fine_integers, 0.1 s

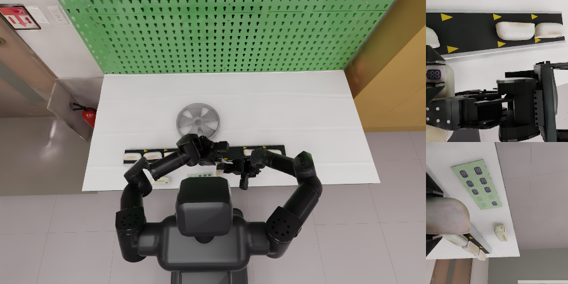R 379 -74 139, 8 86 -50, 9 50 86, 38. L 428 -68 168, -8 -50 -86, -99 16 0, 19. Camera -23 -20 1427, 40 -1 -92, 0 -100 1
37863,-7423,13900,1776,26973,15548,3809,42824,-6767,16789,17537,-20542,4765,1892

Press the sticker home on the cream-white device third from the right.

37914,-7188,14095,1744,26903,15626,0,42874,-6080,17506,17540,-20526,4717,2675
